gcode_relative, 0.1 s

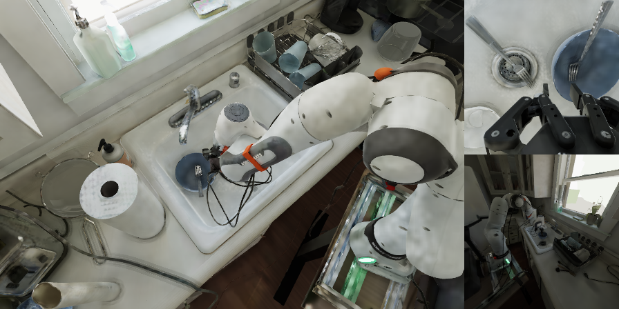R 610 40 -49, 19 5 -98, 73 66 17, 34. Camera 335 373 835, 24 -39 -89, -84 -55 1

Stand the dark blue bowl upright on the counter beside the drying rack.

G91 G1 X0.2 Y0.4 Z-2.9 A0.0 B0.0 C0.0 S33.7
